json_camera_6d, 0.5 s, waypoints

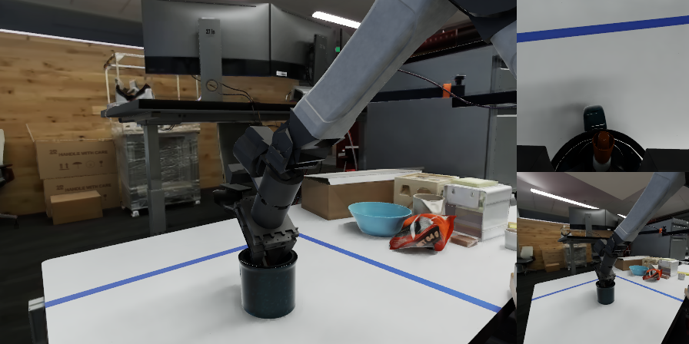R 10 167 547, -23 72 65, 90 -9 42, 28. Camera 311, -2 -99 -14
{"arm": {"position": [0.010, 0.167, 0.547], "rotation": [-0.362, -0.688, 0.629, 0.903, -0.090, 0.420], "gripper": 0.028}}

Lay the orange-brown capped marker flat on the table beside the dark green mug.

{"arm": {"position": [0.008, 0.157, 0.554], "rotation": [-0.345, -0.710, 0.615, 0.905, -0.076, 0.419], "gripper": 0.000}}
